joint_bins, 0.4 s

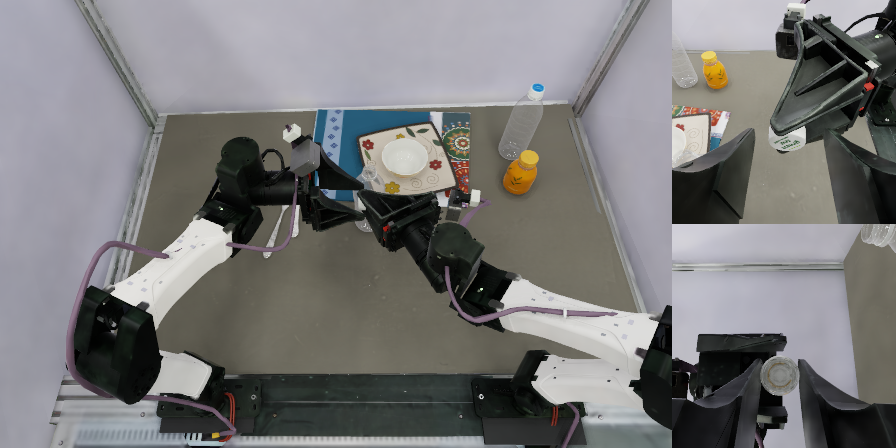R joints 54 66 37 27 26 90, 273 -11 288, 89 46 -3, -3 -2 -100, 29. L joints -25 80 57 22 65 1, 270 11 299, 0 -100 -1, -100 0 1, 57. Camera -162 10 959, 50 5 -86, 1 -100 -5

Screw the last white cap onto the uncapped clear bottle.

128 128 128 128 128 128 54 128 130 128 135 128 125 52
